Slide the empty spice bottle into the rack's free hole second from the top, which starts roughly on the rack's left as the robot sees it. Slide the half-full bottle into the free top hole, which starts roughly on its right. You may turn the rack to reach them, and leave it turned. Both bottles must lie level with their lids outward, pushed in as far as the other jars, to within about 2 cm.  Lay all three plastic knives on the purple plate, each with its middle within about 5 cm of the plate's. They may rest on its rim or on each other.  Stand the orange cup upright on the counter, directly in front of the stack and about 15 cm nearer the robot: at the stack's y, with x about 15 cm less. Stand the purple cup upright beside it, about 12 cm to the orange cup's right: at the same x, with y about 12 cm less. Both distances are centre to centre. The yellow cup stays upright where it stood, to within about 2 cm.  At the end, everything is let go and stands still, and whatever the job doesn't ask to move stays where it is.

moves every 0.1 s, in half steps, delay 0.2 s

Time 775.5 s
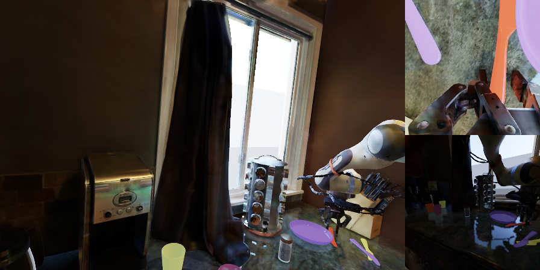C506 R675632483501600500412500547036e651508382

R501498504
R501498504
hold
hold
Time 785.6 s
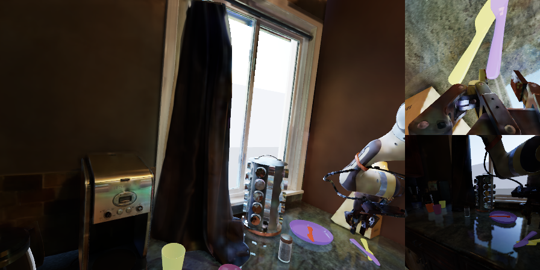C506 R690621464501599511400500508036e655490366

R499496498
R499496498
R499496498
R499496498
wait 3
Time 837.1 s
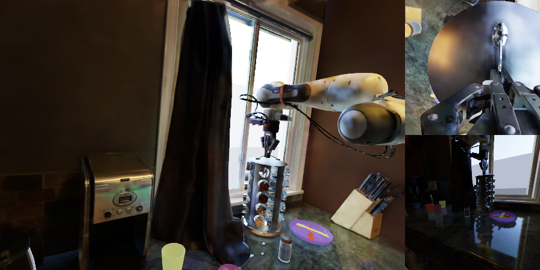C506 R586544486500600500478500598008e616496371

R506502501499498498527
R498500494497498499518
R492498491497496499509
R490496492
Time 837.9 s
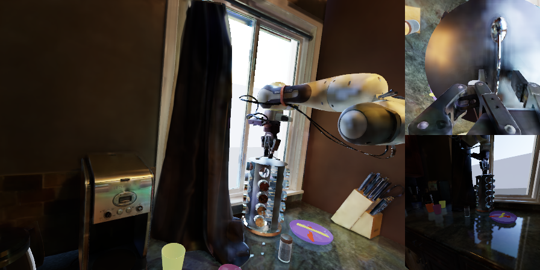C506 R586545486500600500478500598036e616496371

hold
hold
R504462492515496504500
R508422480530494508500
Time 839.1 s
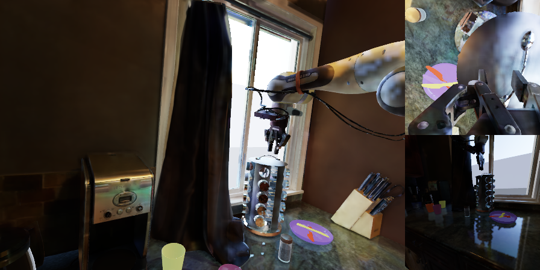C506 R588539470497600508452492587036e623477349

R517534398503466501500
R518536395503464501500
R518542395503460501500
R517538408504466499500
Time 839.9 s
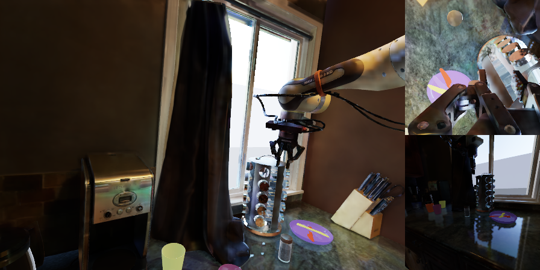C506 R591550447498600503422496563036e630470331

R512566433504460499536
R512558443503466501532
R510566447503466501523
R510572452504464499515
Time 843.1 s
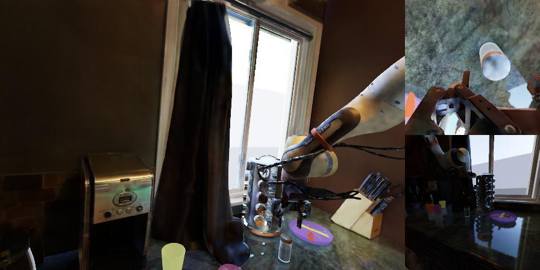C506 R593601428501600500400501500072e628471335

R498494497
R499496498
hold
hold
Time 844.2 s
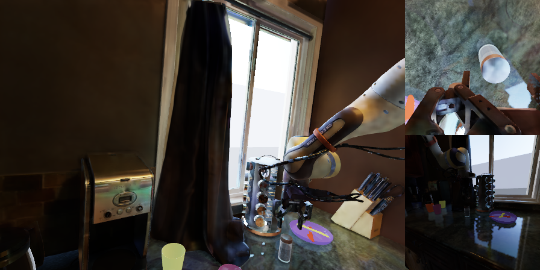C506 R593603427500600501400500501072e628471335

R496548508
R496538508
R496532508
R496528508
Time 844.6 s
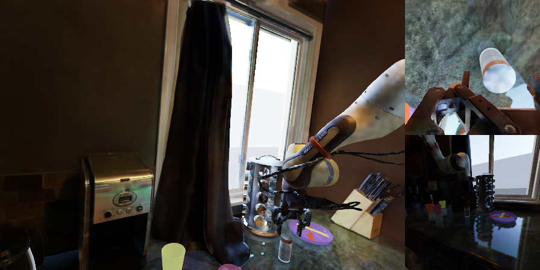C506 R593609427500600501400500501072e626472338

R496528508
R496528505
R496530505
R496528505
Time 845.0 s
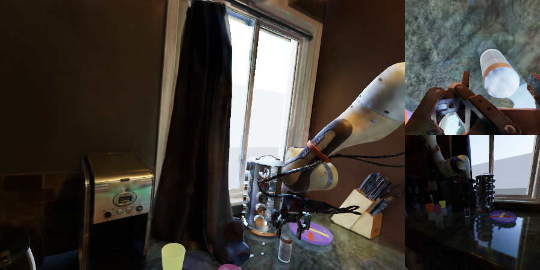C506 R593612427500600501400500501072e625473340

R496522505
R495516506
R495512506
R495510506
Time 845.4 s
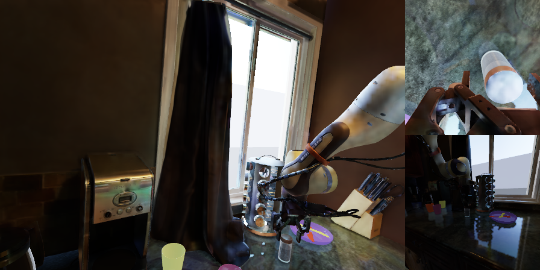C506 R593615427500600501400500501072e624474342

R495508506
R495510506
R495508506
R495506503
R496504505
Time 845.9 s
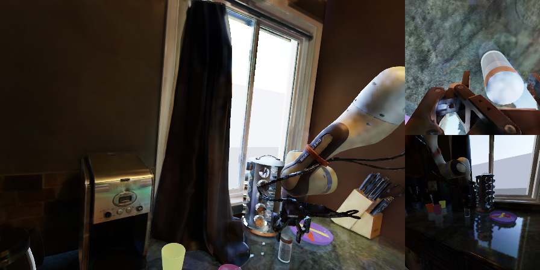C506 R593615427500600501400500501072e623474342

R496500505
R498498504
hold
hold
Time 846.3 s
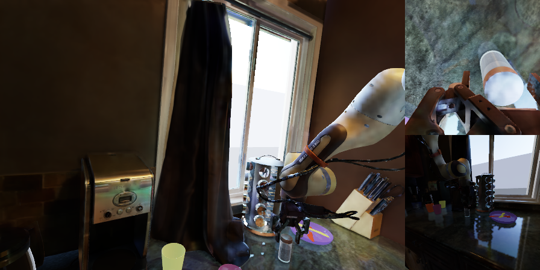C506 R593616428500600501400500501072e623474343

hold
hold
R502500499497500499460
R502500499497500499460
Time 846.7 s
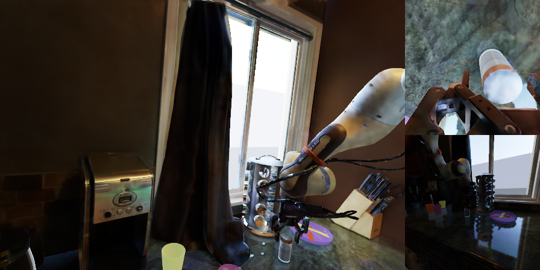C506 R592616428500600501400500501072e623474343

R502500499497500499460
R503500498499500498460
R503500498499500498460
R503500498499500498460
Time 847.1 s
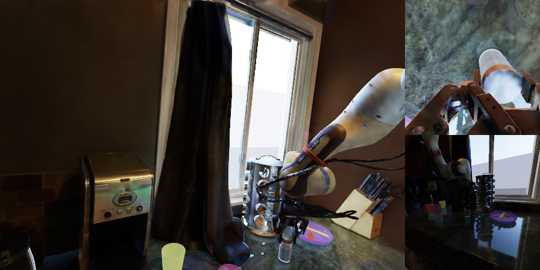C506 R592616428500600501400500501042e623474343

R503500498499500498460
R502500499500500500460
hold
hold
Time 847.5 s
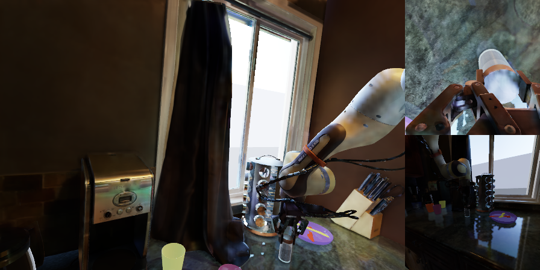C506 R592616428500600500400500501042e623474343

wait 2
R500454500505498497490
R497408502510496493490
R491394504523492484490
R483394504535492481490
R478414496542490476490
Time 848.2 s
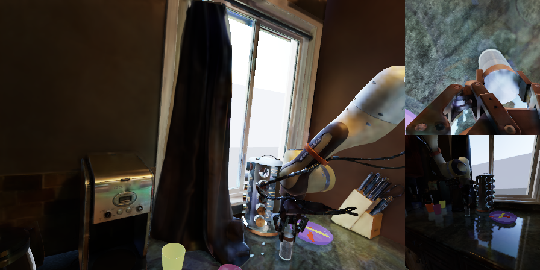C506 R593610430504600504400504497042e624473340

R475436488543488478490
R475450488546488478490
R473454492547486480490
R474454494547486480490
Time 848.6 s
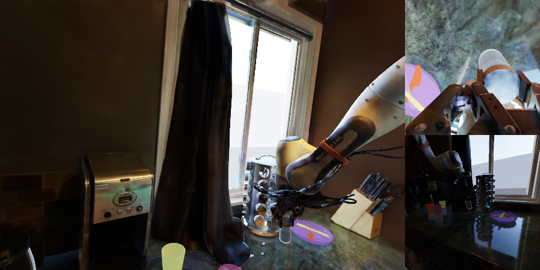C506 R591599432518595525403521492042e627470332

R472452495545486481490
R472450495545486481490
R474446494546486478490
R475446495546486478490
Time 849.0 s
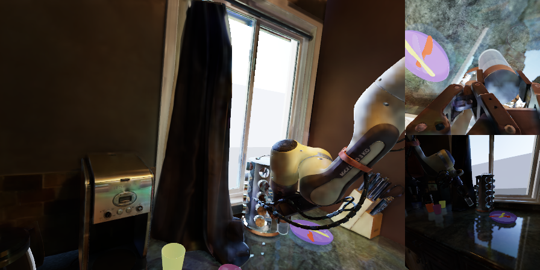C506 R588594433527584547407536490042e628469328

R475444495546484478490
R475444495547484480490
R474444494547484480490
R474444494549484483490
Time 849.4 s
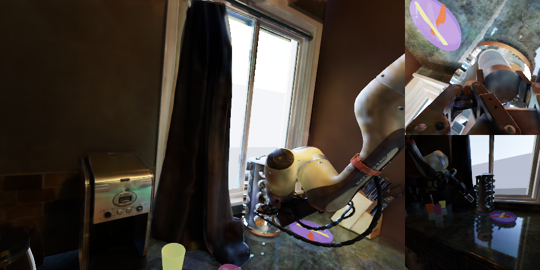C506 R585587434533567567414550493042e627469326

R473444492551482486490
R472444490552480491490
R473446489551480494490
R472446488552480498490
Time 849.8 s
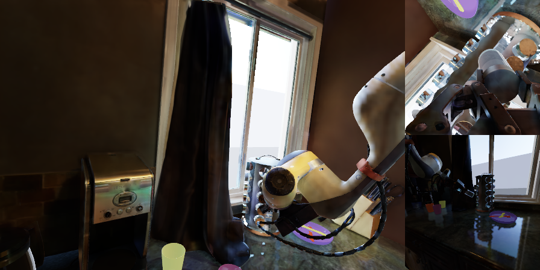C506 R581580436533544583420560500042e625469324

R470448489552478501490
R469450487552476505490
R468454486550476509490
R468458486548476510490
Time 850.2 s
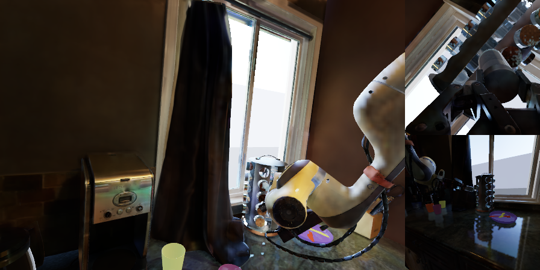C506 R579571436526519595422561509042e624469324

R467458484548474510490
R467460491548474510490
R466462497548472510490
R474480511536478509490
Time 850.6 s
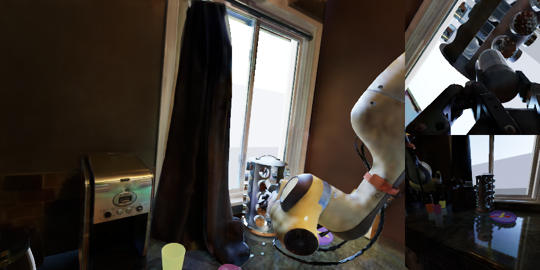C506 R576563436516494599419556516042e621470326

R480496521520484508490
R488506528509490506490
R491504533503492505490
R493502532503494505490
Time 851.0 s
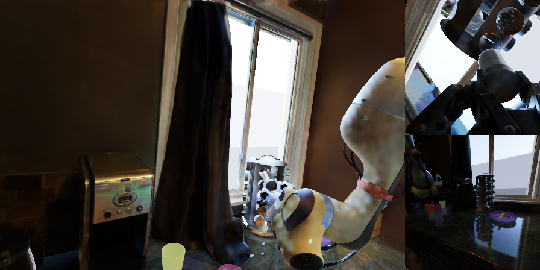C506 R574560439508479597416551518042e617472331

R493504529502494503490
R493506525502494503490
R493508522502494503490
R493508522
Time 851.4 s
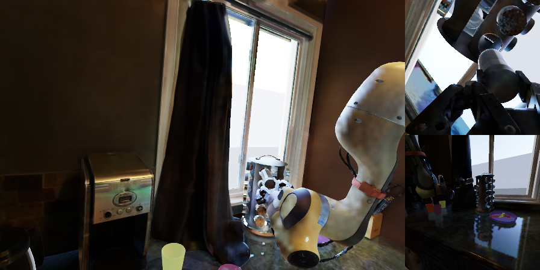C506 R574560442508478597415550518042e616473334

R493508517
R494506512
R493506507
R492504503
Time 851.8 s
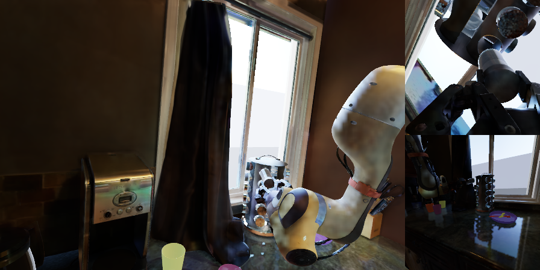C506 R574560445508477597415550519042e616473335

R492504503
R492504503
R494504502
R494504499
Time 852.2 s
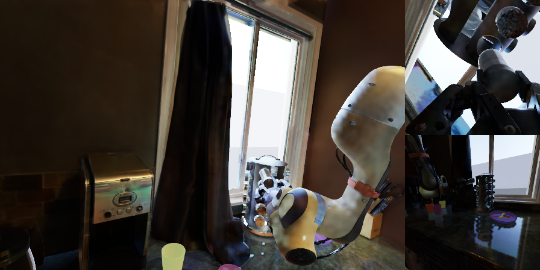C506 R574560445507477597415549518042e615473336

R494504499
R495502496
R496502498
hold
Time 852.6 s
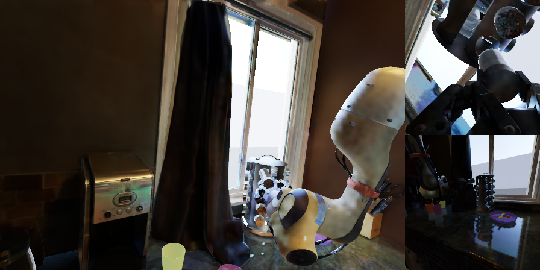C506 R573561445506477597414549517042e615474336

hold
hold
hold
R501502509
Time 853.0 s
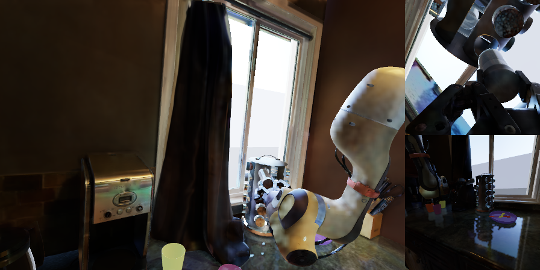C506 R573561445506477597414549517042e615474336

R501502516
R501502523
R500502529
R500504529
R501506526
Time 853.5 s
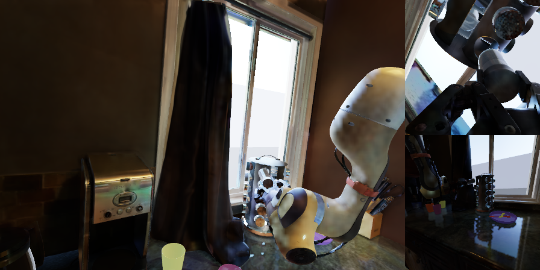C506 R573561447506477597414549517042e615474337

R501510523
R502514520
R504516519
R504516519
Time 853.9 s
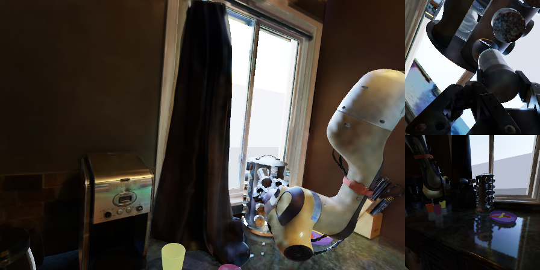C506 R573561450506477597414549517042e614475339

R505512521
R505506521
R507504524
R511504526
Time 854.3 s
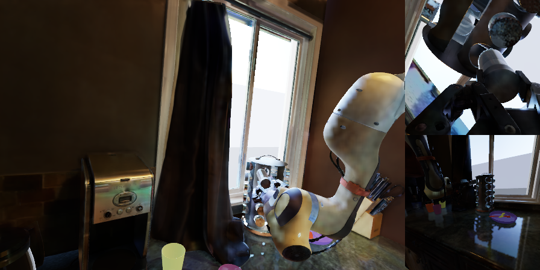C506 R573563452505477597414549517042e613476340

R511502526497502499490
R510504522
R506498523488508501490
R503494522481514501490
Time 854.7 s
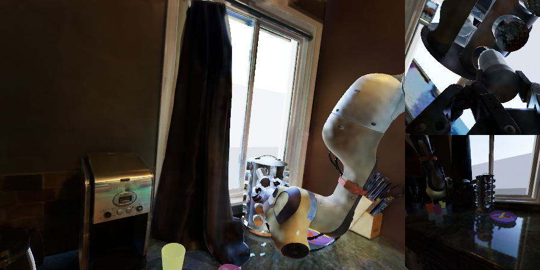C506 R573562455506477597414549517042e613476341

R504494517483514500490
R508498509486512497490
R511500502492508496490
R511502498495506496490
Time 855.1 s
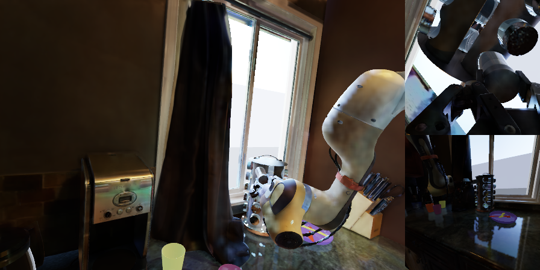C506 R572561458509482598414548517042e614475340

R512502496495506496490
R512502496495506496490
R511502498495504496490
R509502499
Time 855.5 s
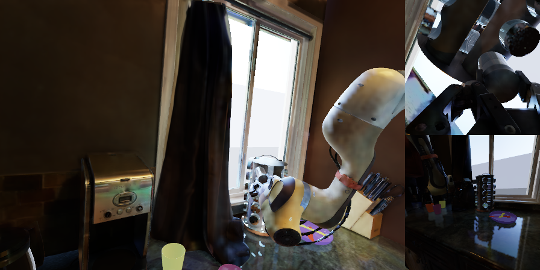C506 R572561458510483598414549518042e615475340

R508504497
R506504498
R505504497
R502504496
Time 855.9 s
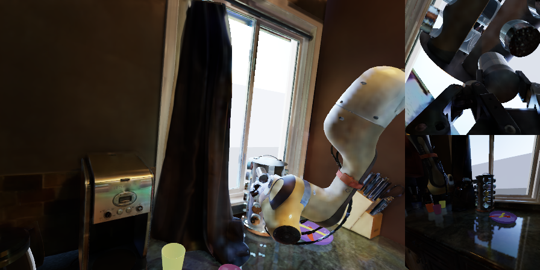C506 R573561458512484598415550518042e615475339

R502506496
R502506496
R501506497
R501504497
